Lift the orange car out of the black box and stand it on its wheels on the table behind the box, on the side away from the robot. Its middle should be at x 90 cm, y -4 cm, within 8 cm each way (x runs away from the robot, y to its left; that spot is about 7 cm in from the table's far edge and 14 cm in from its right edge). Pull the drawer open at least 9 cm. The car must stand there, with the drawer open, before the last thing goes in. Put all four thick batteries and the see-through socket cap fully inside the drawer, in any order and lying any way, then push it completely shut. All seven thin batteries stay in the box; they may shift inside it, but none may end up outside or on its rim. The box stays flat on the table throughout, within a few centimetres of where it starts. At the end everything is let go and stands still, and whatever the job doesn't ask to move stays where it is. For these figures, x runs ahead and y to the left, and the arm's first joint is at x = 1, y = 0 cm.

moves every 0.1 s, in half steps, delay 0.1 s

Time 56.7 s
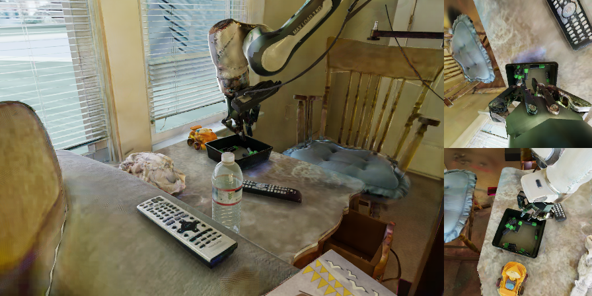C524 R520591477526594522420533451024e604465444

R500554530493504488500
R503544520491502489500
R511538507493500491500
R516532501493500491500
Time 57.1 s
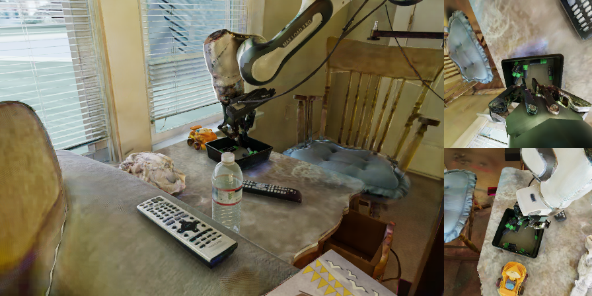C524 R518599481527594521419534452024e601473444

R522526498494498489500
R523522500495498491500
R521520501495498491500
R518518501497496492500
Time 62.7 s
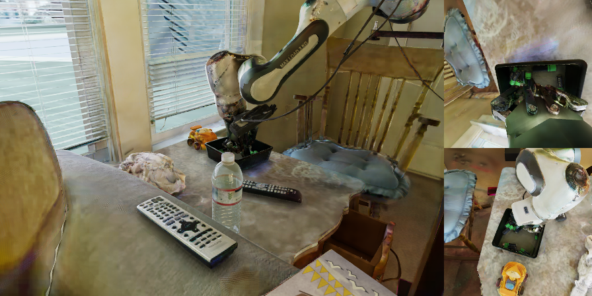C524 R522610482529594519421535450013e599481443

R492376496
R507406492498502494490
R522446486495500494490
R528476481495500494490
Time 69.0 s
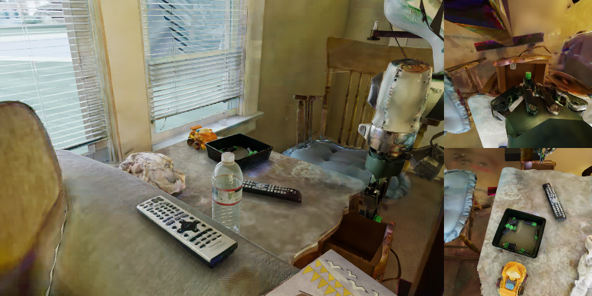C524 R590614400500600500434500425014e632459457

R489608483
R491604485
R493606488
R493606491
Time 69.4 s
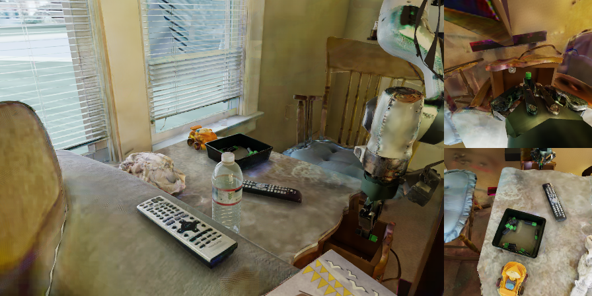C524 R590628400500600499434499425014e631474460

R493590491
R493586491
R493576491
R492570493
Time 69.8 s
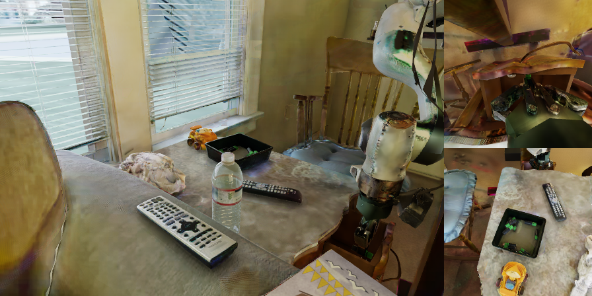C524 R590640400500600499433499426014e631485461

R492560493
R494544492
R493536491
R494530489
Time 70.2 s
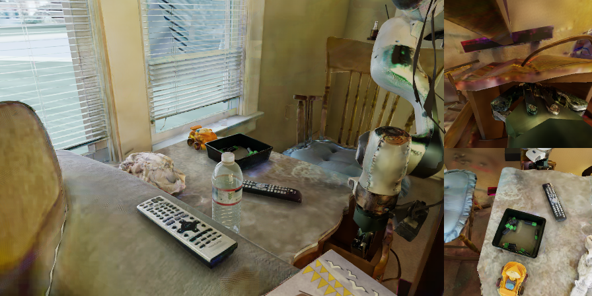C524 R590648401500600499433500426014e630492460

R494526489e470516488
R494524489e465512487
R493522488
R490518487
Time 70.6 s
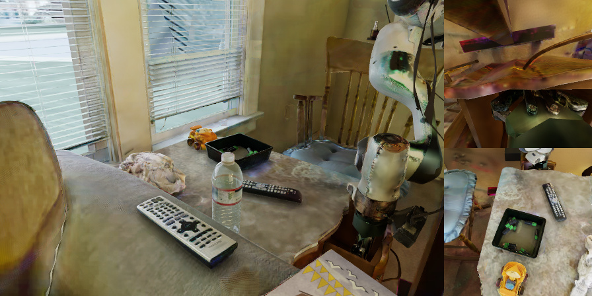C524 R591651401501600500433500426014e629495459

R490518487
R493514488495502504490
R495510486495502504490e467500487
R496506485495502504516e465496487
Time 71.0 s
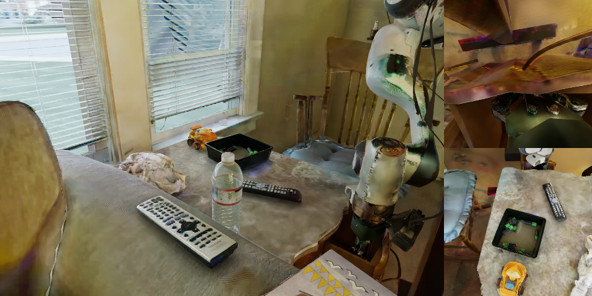C524 R590653401501600500433501426014e626496458

R495504486495500504516
R494502489496500505516
R494498492496500505507
R498498494e475490491
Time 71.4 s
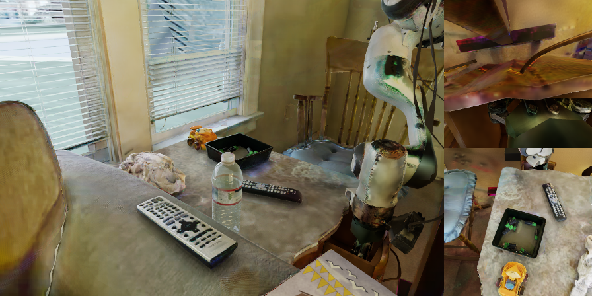C524 R590654400500600499433499426030e624496457

Re479488493
R500496503
R498494504
R498494504
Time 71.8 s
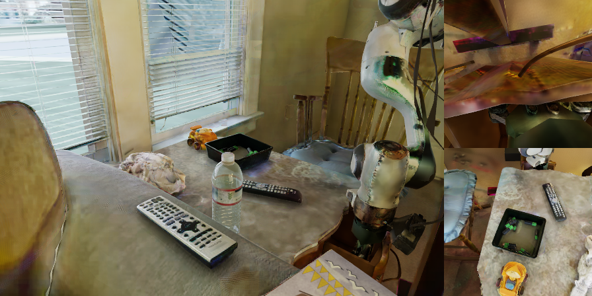C524 R589654399499600498433498426029e622496456

R501496502
R504498499
R506498498
R505498496
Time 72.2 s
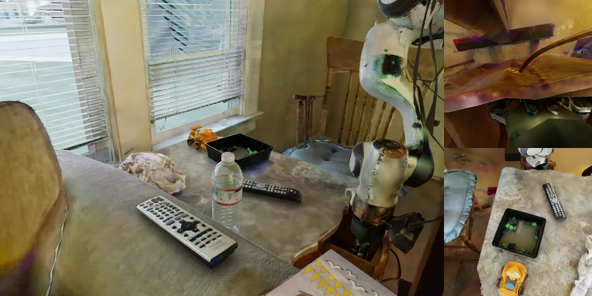C524 R589654400498600498433498426029e621495456

R502498496
R502498496
hold
hold
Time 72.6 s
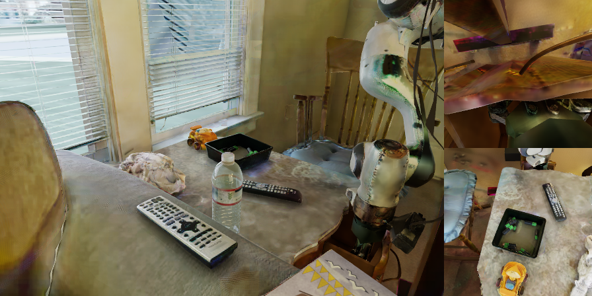C524 R590654399499600498433498426029e621495456

hold
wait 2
R500466503
R500434503
R498402504
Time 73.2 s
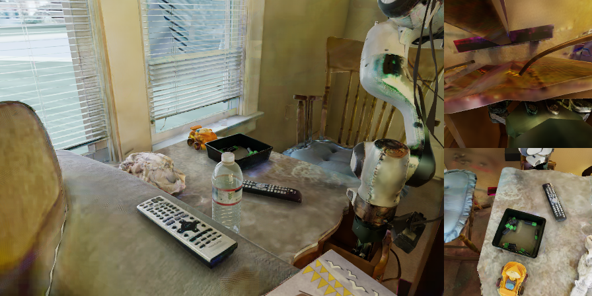C524 R590653399499600498433497426029e621493456

R498380507
R502360509
R507348509
R506340511
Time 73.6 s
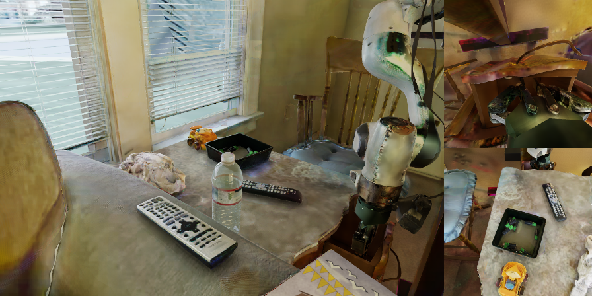C524 R589638399498600498434497425029e621480457

R504336515
R489336529e537328466
R476340541e540326451
R456352561
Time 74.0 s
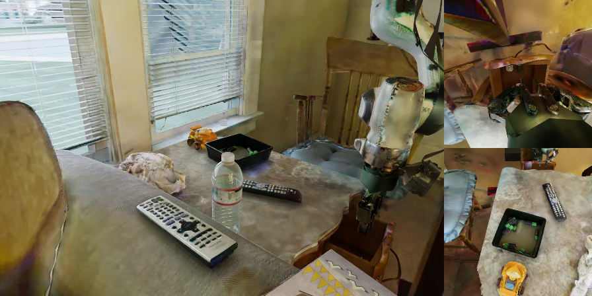C524 R586614400498600497432496427029e624456453

R443366577
R436398585504496499533
R434424584504498499533
R434446579503498500530
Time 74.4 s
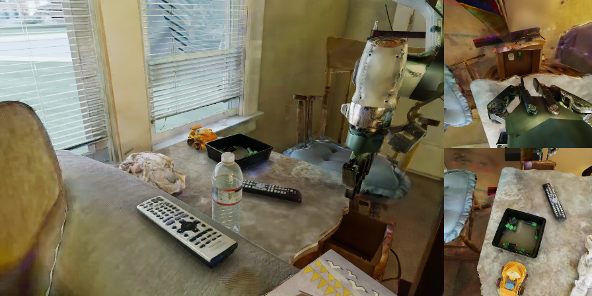C524 R578598411499600498431498428041e627439446

R449468555500498500520
R443482554500498500511
R437490559
R425492570e509518518
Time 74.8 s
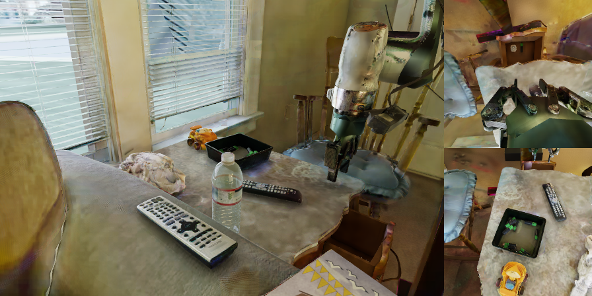C524 R571593419500600499430499428062e627433442

R437494559
R436498562498498501500
R436502562
R430504569496500498500
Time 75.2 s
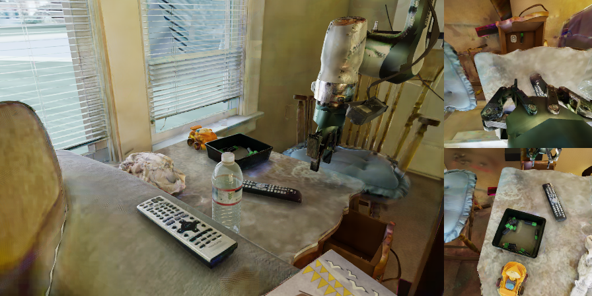C524 R564591427499600501430500428062e627433442

R442508555
R439510555494500499500
R437510559494500499500
R429510568493502498500
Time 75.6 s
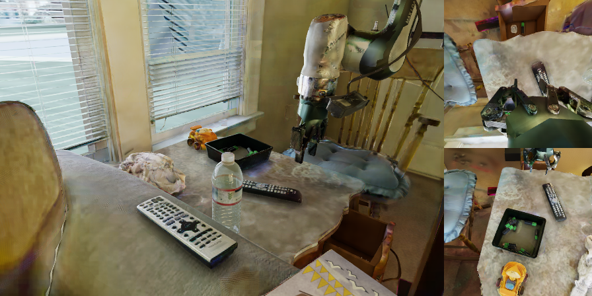C524 R555590437499600502429500429062e627436444

R440510556493500498500
R437510556493500498500
R434510559493500498500
R429508568493500498500
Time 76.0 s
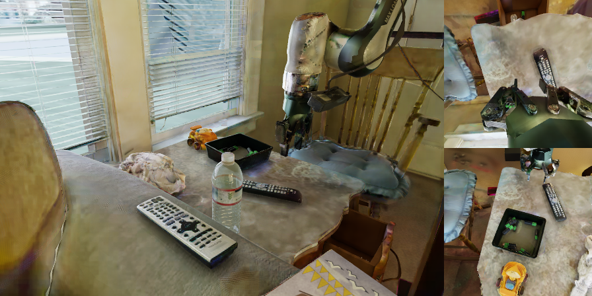C524 R548589445499600502428501430062e627439446

R440510554494500499500
R439510555493500501500
R438512558493500498500
R430510567492502496500
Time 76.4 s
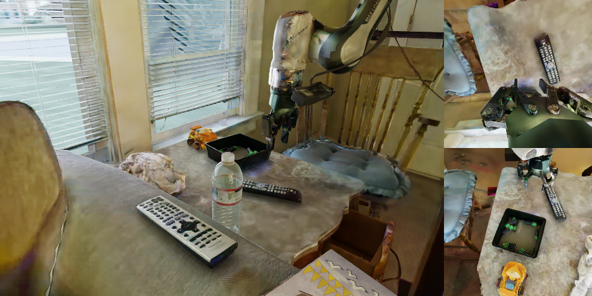C524 R539588454498600503427501431062e626444448

R440512554493500498500
R436514555493500498500
R434514556492500496500
R428514563492500496500
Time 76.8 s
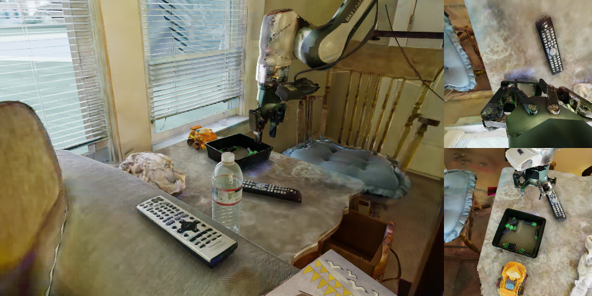C524 R531587463499600503426501433062e623448450

R439514552492500496500
R438532551493500498500
R438548548490500497500
R443554544490500497500
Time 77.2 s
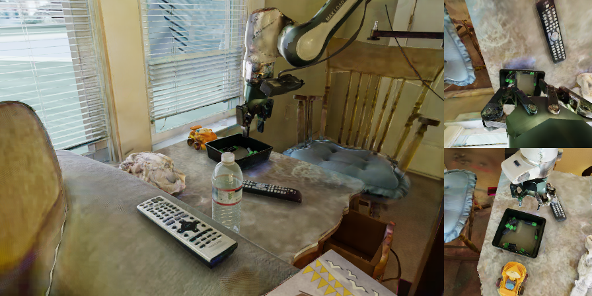C524 R523587471499600504425501433062e620455451

R461574525490500497500
R479586509492500496500
R493590498492500496500
R497572500495498496500
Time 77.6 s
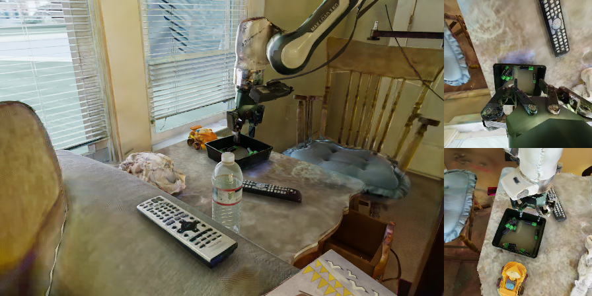C524 R519595472499600501425500434062e616462452

R497562502
R496552505
R496550505
R496548505
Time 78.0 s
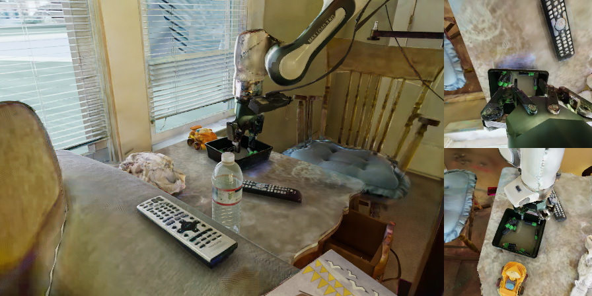C524 R519601471500600500425500434062e614467452

R498546507
R498544507
R498542507
R496542505
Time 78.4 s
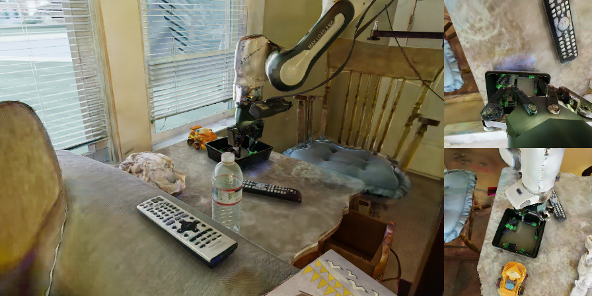C524 R519604470500600500425500433062e613469452

R496538508
R496534508
R496528511
R496526511
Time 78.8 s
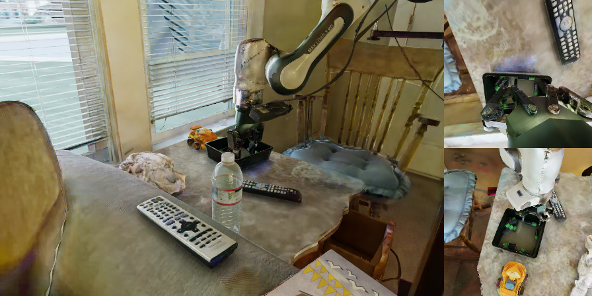C524 R519606469500600500426500433062e613470452

R496524511
R497524510
R498522507
R498516504
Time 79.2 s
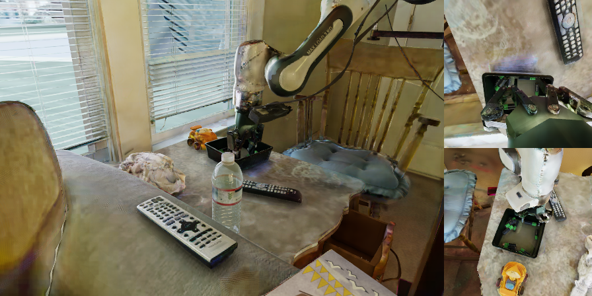C524 R519607470500600500425500433062e613471452

R497508502
hold
hold
R501496502
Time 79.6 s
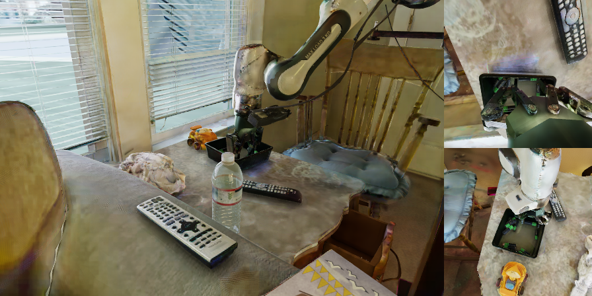C524 R519609471500600500425500434062e612473452

R503496500
R504496499
R504496499
R504496499
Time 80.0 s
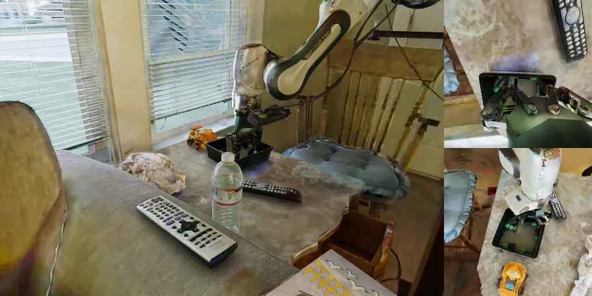C524 R519609471500600500425500434062e612473452

R504496499
R504496499
R504496499
R503504500
R503512500
R503516500
R502522499
R499524498
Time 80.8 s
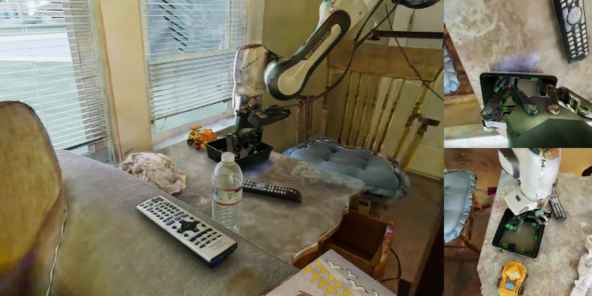C524 R519610471500600500425500433062e612474452

R496524498
R493522498
R490518500
R490516503
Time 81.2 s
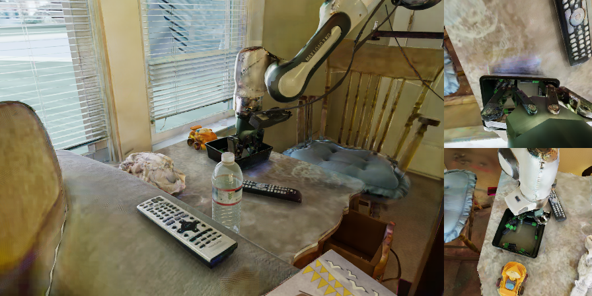C524 R520611470501600499425500433062e612474452

R490514503
R490514503
R490514503
R491514502
